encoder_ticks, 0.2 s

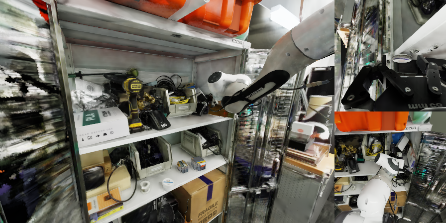R joints -7 20 -6 -98 -57 131 93, 694 -280 332, 23 -72 -65, 95 33 -2, 67. Camera 166 448 529, 86 -46 -22, -47 -88 1
1964,2270,1984,928,1396,3542,3111,67

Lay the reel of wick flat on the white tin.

1959,2271,1979,924,1381,3568,3123,66
